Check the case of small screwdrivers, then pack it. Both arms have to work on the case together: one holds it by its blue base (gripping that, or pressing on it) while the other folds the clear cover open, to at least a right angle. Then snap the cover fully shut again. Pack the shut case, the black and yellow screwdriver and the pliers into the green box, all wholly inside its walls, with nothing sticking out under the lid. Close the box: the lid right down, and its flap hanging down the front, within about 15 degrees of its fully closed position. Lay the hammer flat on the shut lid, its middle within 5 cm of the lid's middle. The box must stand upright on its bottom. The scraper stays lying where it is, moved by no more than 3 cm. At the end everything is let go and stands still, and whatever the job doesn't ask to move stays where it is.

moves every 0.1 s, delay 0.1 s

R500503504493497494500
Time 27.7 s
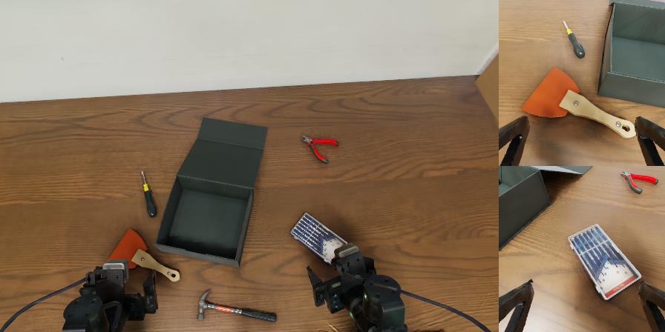C563 R541693291469558575593502536092 L433693286504558582600496498091

R501505509486495489500
R502506514476490481500
R503501520474486477500
R503500525473482475500
R504500527474480474500
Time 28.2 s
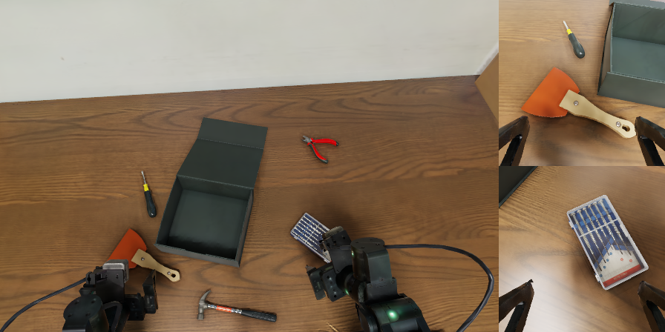C563 R541698294475584547589501545092 L433693286504558582600496498091

R505501526474478475500
R505501527474476477500
R504508524481479482500
R503514522488482487500
R502510512494487492500
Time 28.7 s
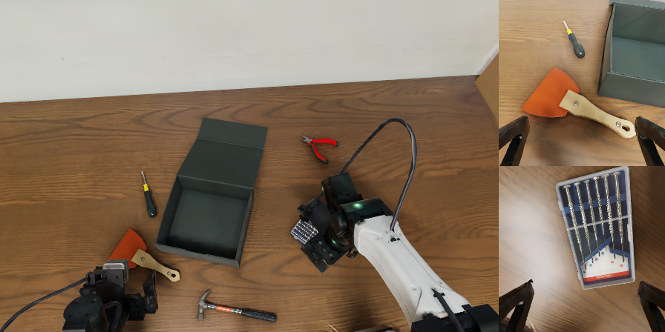C563 R543702301494600502576503564092 L433693286504558582600496498091

R502503508498492495500
R500498506501495497500
R499497506501496498500
R499497505501496499500
R499497505501497499500
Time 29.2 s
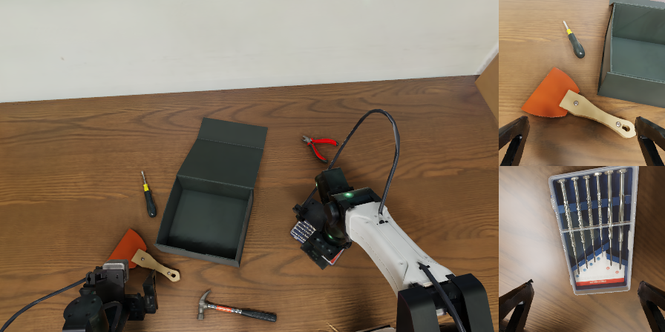C563 R544705302499600498572503569092 L433693286504558582600496498091

R499499503
R500500502
hold
hold
hold
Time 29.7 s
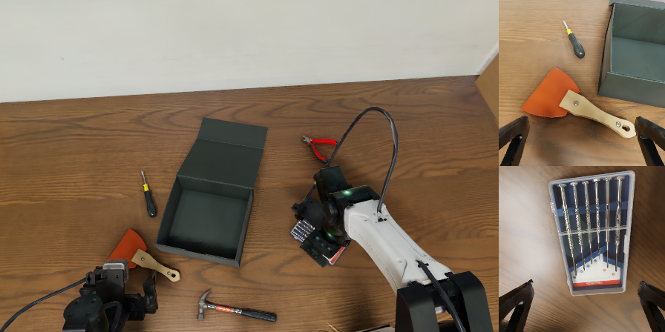C563 R544704304500600499570501571092 L433693286504558582600496498091

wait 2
R501506506500495500500
R502511512500490500500
R502511510500491500500
R502512507500494500500
R503512505501497500500
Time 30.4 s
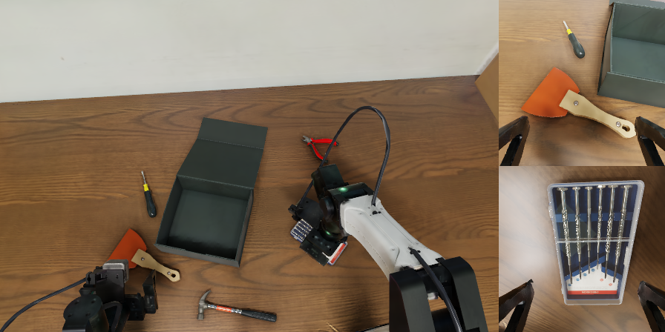C563 R544707306500600497564502577092 L433693286504558582600496498091

R503514503
R504514499
R505513495
R505513493
R505514493
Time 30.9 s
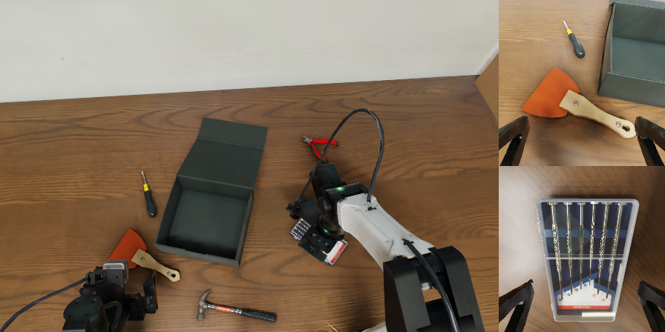C563 R543711308500600500562500578092 L433693286504558582600496498091

R505515493
R506515492
R506512492
R505509492
R505507493
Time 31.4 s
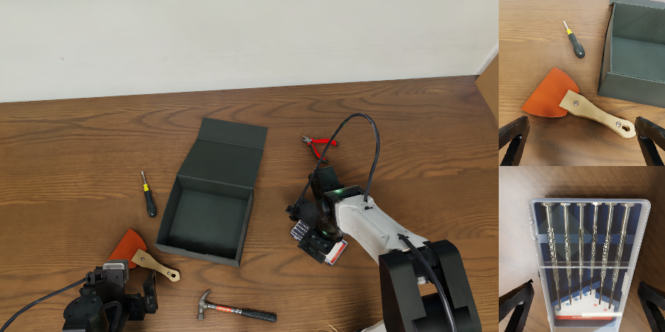C563 R543714308500600499562501579092 L433693286504558582600496498091

R505506493
R505506493
R505506493
R504505495
R503503498
R502501499
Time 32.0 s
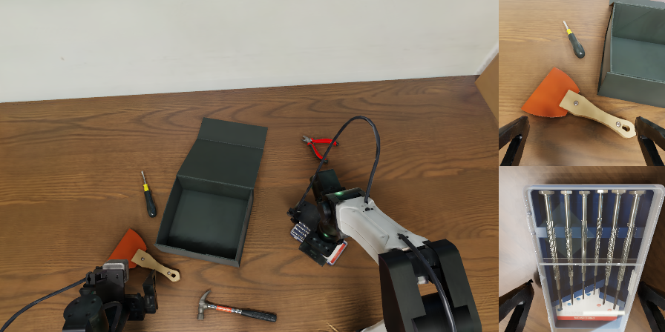C563 R544715307500600498562501578092 L433693286504558582600496498091

hold
hold
hold
R500500500500499500468
R500500500500499500468
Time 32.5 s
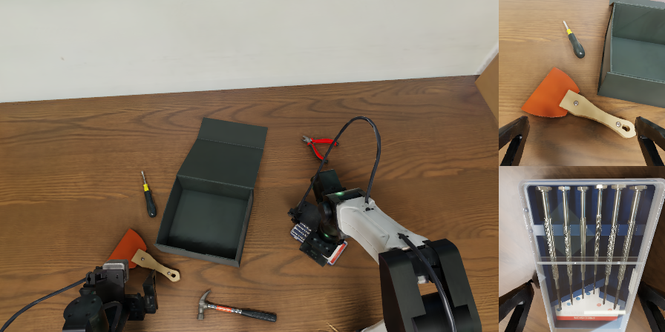C563 R544715307500600498563502578083 L433693286504558582600496498091

R500500500500499500485
R499500500500500500491
R500500500500500500491
R500500500500500500491
R499487500500499501490 L511490503504508498500
R498473499 L522481506509516495500
R485456501503488507490 L539466510515527491500
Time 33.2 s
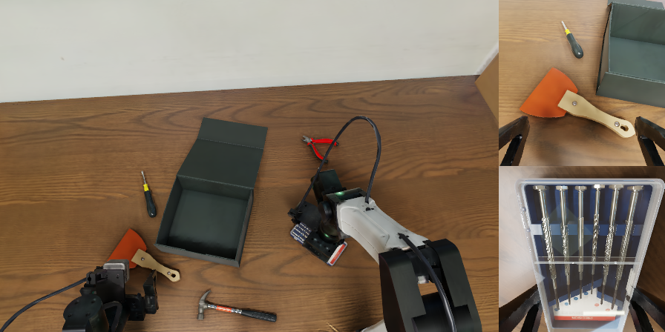C563 R545715305501600495562503578070 L434693287507556582600495496091

R470443510509479515490 L553455511520536489500
R457436513512470522490 L562450510521543489500
R448436508511463526490 L565451507520546489500
R443437504511459528490 L566453504519547490500
R441436502512458529490 L566455500518548491500
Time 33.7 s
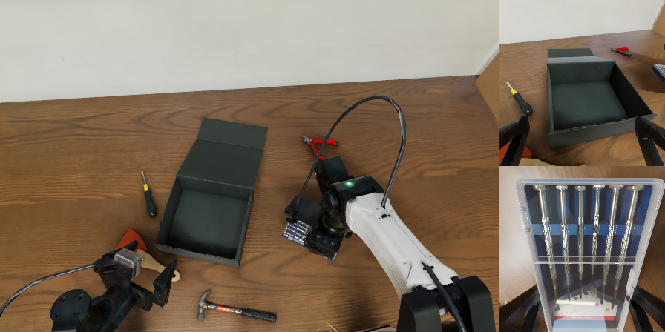C563 R537696305487599497538508592070 L452674294548527583588491453091

R441434500514458530490 L565459497516549494500
R441433498515458530490 L562460497516548495500
R447439497515463528490 L562461499517545496500
R453445496514467525490 L563465500516543497500
R467461494509478518490 L555487501508530498500
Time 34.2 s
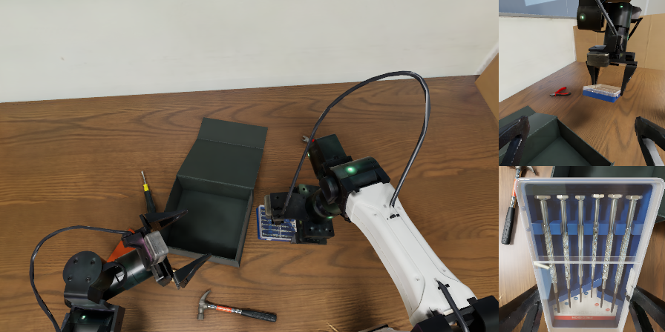C563 R520677307459591497490499600070 L477656298589502546545507411091

R477473495506486513490 L546504503503518499500
R485482496503492509490 L527506501500508500500
R487484497502495507490 L512501504
R488485498502497506490 L503493505
R489485498502497506490 L503494504
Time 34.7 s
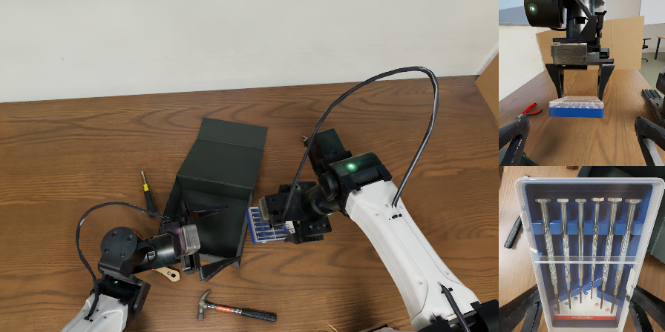C563 R515672306452588496477492597070 L491657298597500525525509404091

R491488498501498505490 L503494504
R494491498501499503490 L502494504
R497495499 L501496503
R499497499
R501498499
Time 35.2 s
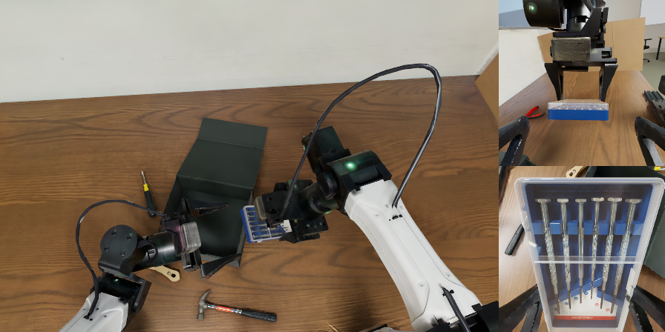C563 R512669306448585495475490596070 L491656298597499525525511404091

R501498500
hold
hold
hold
L506504504500501501500
L512507508
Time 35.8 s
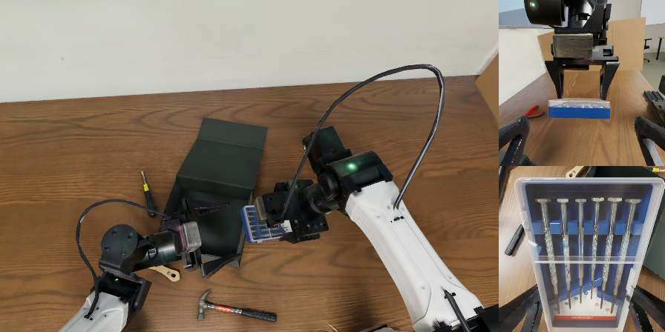C563 R512668306448585496475490596070 L491656299597500525525510404091

L509506507
L508505506501500500500
L508503505
L510504505
L507503504
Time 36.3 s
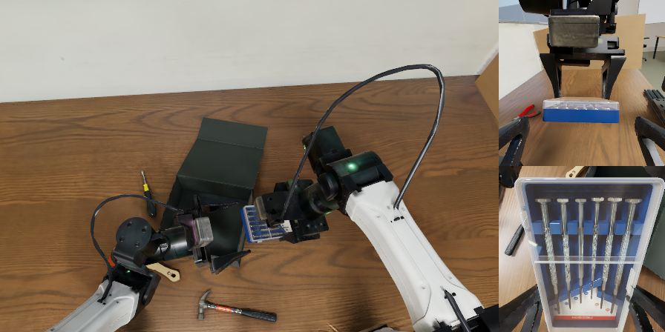C563 R512668306448585496475489596070 L496659301597501523523509403091

L505501504
L505502504
L506503503
L506503503
L506502503
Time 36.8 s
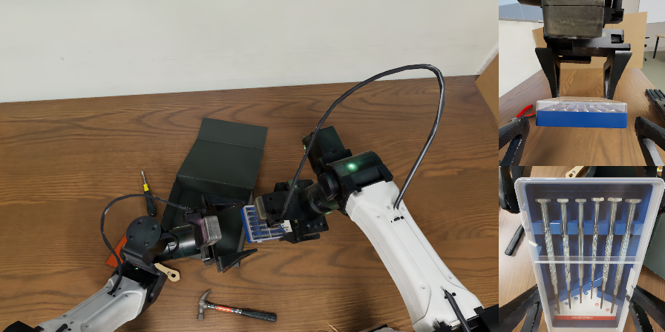C563 R512668306448585496475490596070 L499661302597501523523508403091

L503500503
L501499502
L500498501
hold
hold
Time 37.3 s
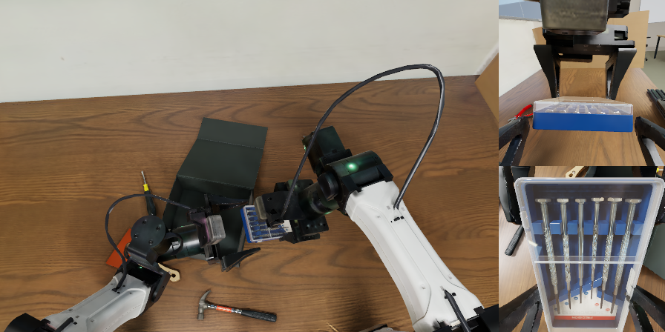C563 R512668306448585496475490596070 L500662303597501524524508403091

hold
hold
hold
L500501500500501501469
L500501500500501501469
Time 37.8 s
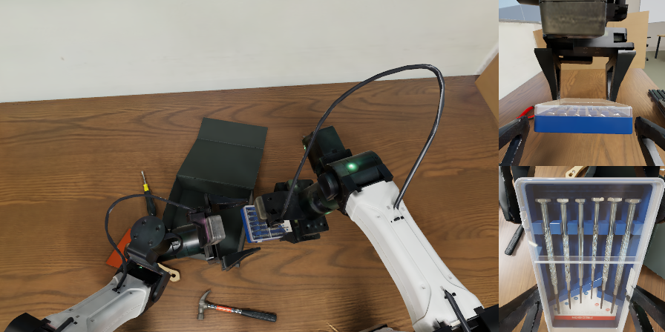C563 R513668306448585496475490596070 L500661303597501524524510403083

L500500500500500500485
L499500500500500500490
L499501500500500500490
L499501500500500500490
R500500499500500500514
R500500499500500500512
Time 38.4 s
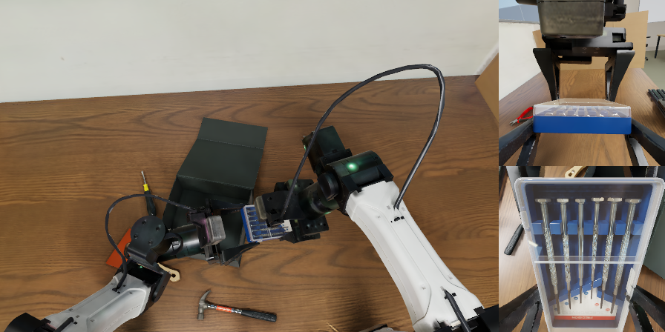C563 R513668306448585496475489596071 L500661303597501524524510403070

R500500499500500500508
hold
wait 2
R501499500499500500500
R503496500498501501500
R504493502
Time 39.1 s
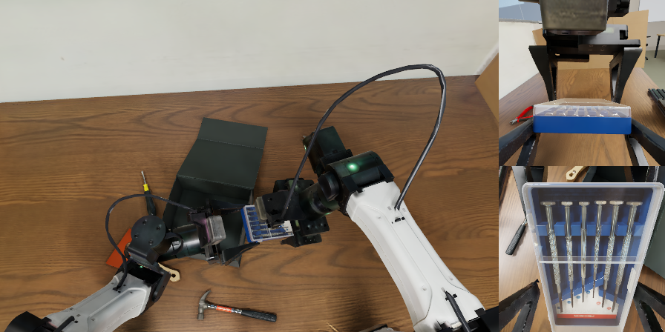C563 R513668306448586496475490596081 L500662303597501524524510403070

R502493503
R502496504
R501499503
R501500503
R501500503
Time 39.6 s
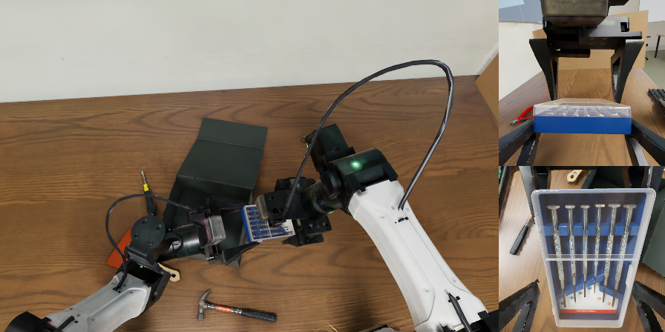C563 R513666305448586495476491597081 L500662303597501524524510403070

R501500503
R500500502
hold
R499502501
R500502501
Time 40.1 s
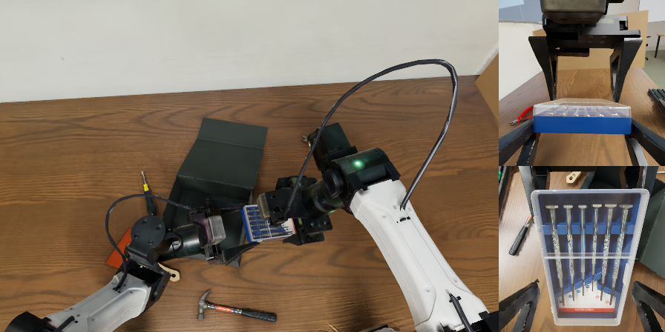C563 R513666305447585496476490597081 L500662303597501524524510403070

R500502501
hold
hold
hold
hold
R500500500500501500479
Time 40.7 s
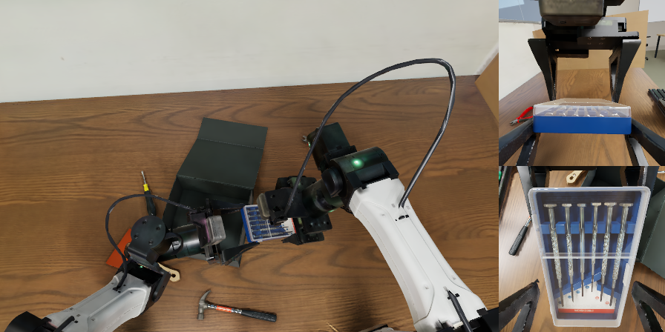C563 R513666306447585495476491597081 L500662303597501524524510403070

R500500500500501500479
R500500499499501500489
R501500499499501500491
R500500500500501500492
R500500500500501500492
R501499499503503501490 L500500499498499500490
R502498498506505502490 L500501499496498499490
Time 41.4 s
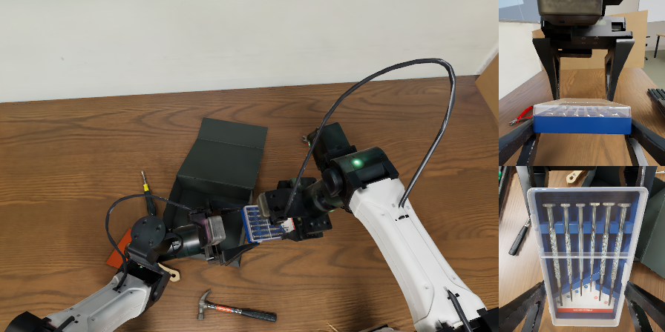C563 R513666306447585495476490597069 L500662303597501524523510403070

R504497497511509504490 L499501499493496498490
R505496495514512505490 L499502499491495497490
R507495493515513505490 L499502498490494496490
R507495493515514505490 L499503497489494496490
R506497493515514505490 L499504498488493496490
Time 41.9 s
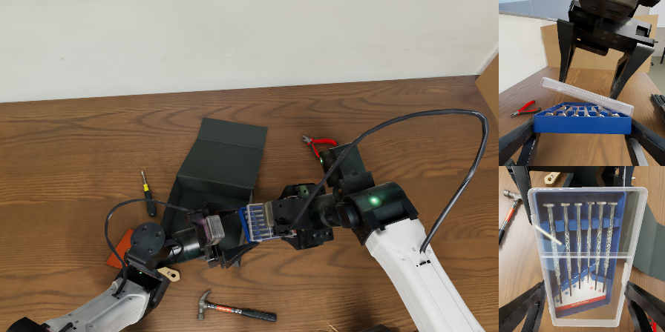C563 R514664306443580515486472595069 L499662303596501529529503404070

R507498494515515505490 L499504498487493496490
R508499494515515505490 L499505498487493496490
R507499494515516505490 L498505498487493496490
R507500495515516506490 L498505499487493496490
R507501495515516506490 L499505499486493496490
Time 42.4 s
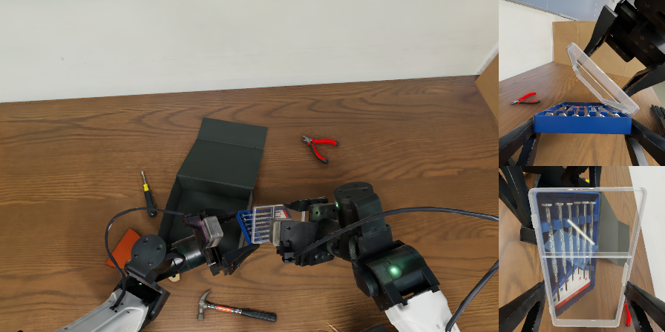C563 R516662304441566547506446584069 L499663301592501539539489408070

R508502495515516506490 L499506499486493496490
R508502496515516506490 L499506499486493496490
R508503496515516506490 L500506500486492496490
R507502496516516506490 L500506500486492496490
R507501496517516506490 L499506500486492495490
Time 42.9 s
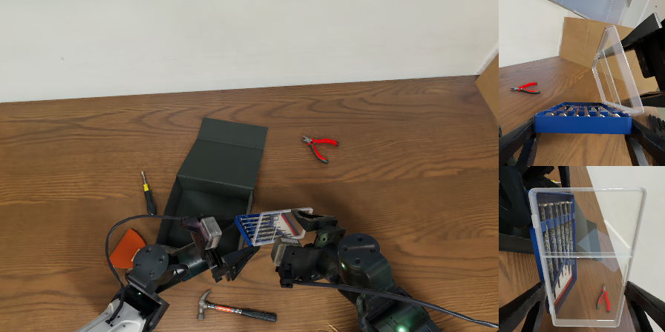C563 R517660301446545571524428565069 L498664300589503546545475414070

R507502496516516506490 L500506500486492495490
R507503497513514506490 L501506500488493496490
R507502498511512505490 L501504500490494497490
R506502500506509503490 L501503501493496499490
R505502501503506502490 L501502501496498500490
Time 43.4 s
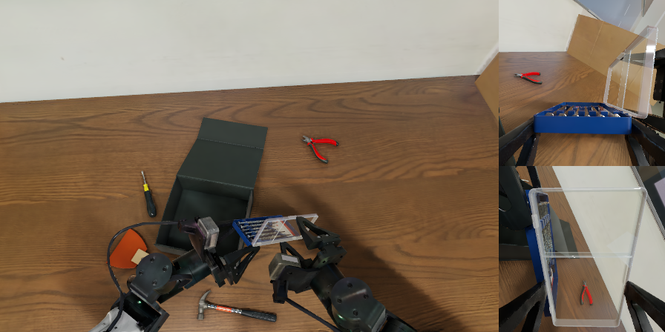C563 R518660299455526586537418544069 L498666299585506553550460423070

R504502501502504502490 L501502501
R503502501501504502490 L502502501
R503502501501504501490 L502501501
R503502501501503501490 L501501501
R503501501501503501490
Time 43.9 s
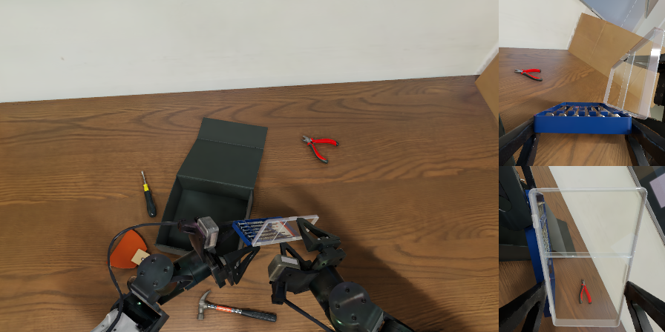C563 R518661299457525587539418542069 L498666299584507553551457425070

R503500501 L501499501
R503499501 L501499501
R502499501 L501498501
R502499501 L501498501
R502499501 L501498501
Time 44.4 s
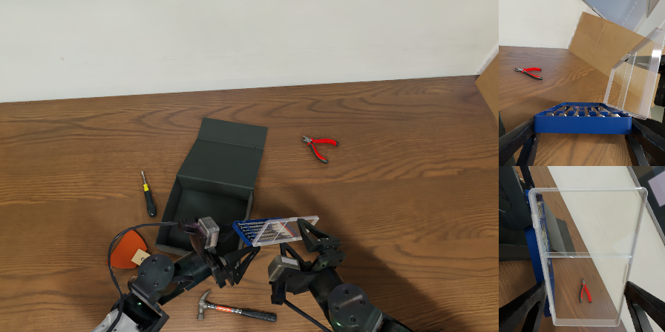C563 R519661299458524587539418542069 L498667299584508554551457426070

R502499501 L501498501
hold
hold
hold
hold
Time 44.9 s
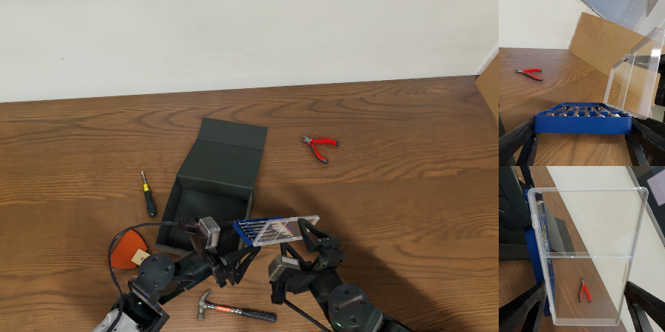C563 R519661299458524588540418541069 L498666299584507554551459425069

R500500502497498499490 L500499501502501500490
R500500503494496498490 L500499502503502501490
R497499504489492497490 L500499502506504502490
R495497505486489495490 L500496502509506502490
R493497505484487495490 L499495503510507502490
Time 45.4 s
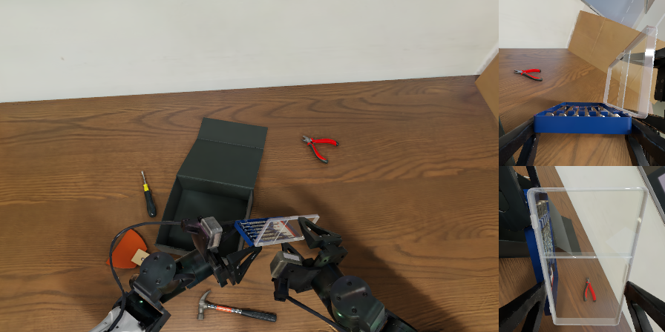C563 R519662300455531584537421549069 L499667300585507552551462423069

R493496505484486495490 L499494503511507502490
R493497504484486495490 L499494502511507503490
R492497504484486496490 L499494501511507503490
R492497504484486496490 L499494502512507503490
R492497504484485496490 L499494502512507503490
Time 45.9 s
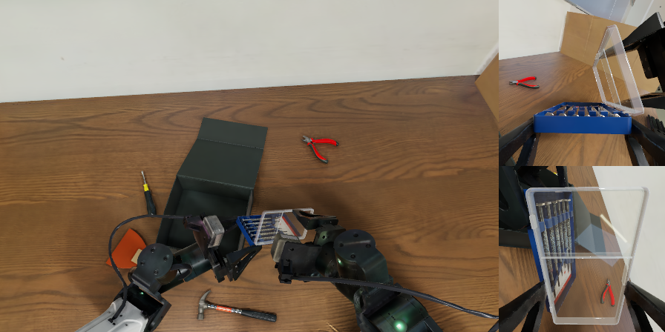C563 R518663302448554566522434571069 L499666301589505545545473415069

R492497503484485497490 L499493502512507503490
R492497503484485497490 L499493502512507503490
R492497503485486497490 L499493502512507502490
R492497503485486498490 L499493502512507502490
R492497503485486498490 L499493502512507503490
